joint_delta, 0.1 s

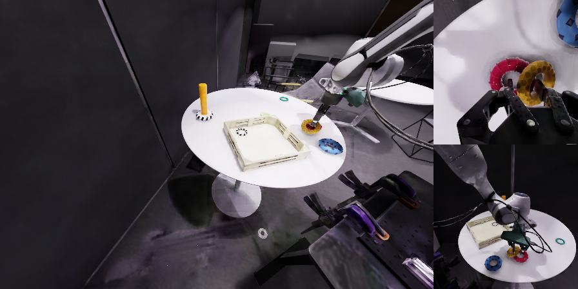R joints -16 32 -3 -119 4 150 -42, 551 -196 45, -1 -1 -100, -35 94 0, 44. Camera 269 524 440, 63 -31 -71, -43 -90 1

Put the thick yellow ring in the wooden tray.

R499504501503501501499493
